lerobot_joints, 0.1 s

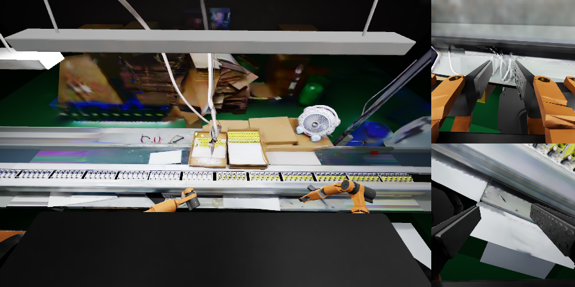R joints 99 -65 -73 -70 25 78 -49, 351 -558 189, 17 1 -99, 42 -90 7, 73. L joints -96 -105 135 -40 25 56 -65, 385 182 44, 19 15 -97, 8 -99 -13, 33. Torso joints 207. Base. Camera 55 -2 1105, 61 0 -79, 0 -100 1
{"right_j1.pos": 99.2, "right_j2.pos": -65.5, "right_j3.pos": -73.1, "right_j4.pos": -70.3, "right_j5.pos": 24.6, "right_j6.pos": 78.4, "right_j7.pos": -48.7, "right_grip.pos": 100, "left_j1.pos": -95.6, "left_j2.pos": -105.0, "left_j3.pos": 134.9, "left_j4.pos": -39.7, "left_j5.pos": 24.7, "left_j6.pos": 55.5, "left_j7.pos": -64.6, "left_grip.pos": 46, "t1.pos": 206.5, "forward.pos": 0.0, "left.pos": 0.0, "turn_left.pos": 0.0}

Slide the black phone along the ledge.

{"right_j1.pos": 99.2, "right_j2.pos": -65.5, "right_j3.pos": -73.1, "right_j4.pos": -70.3, "right_j5.pos": 24.6, "right_j6.pos": 78.4, "right_j7.pos": -48.7, "right_grip.pos": 94, "left_j1.pos": -92.4, "left_j2.pos": -101.3, "left_j3.pos": 138.1, "left_j4.pos": -47.5, "left_j5.pos": 27.3, "left_j6.pos": 59.1, "left_j7.pos": -60.4, "left_grip.pos": 39, "t1.pos": 206.5, "forward.pos": 0.0, "left.pos": -0.3, "turn_left.pos": 0.0}
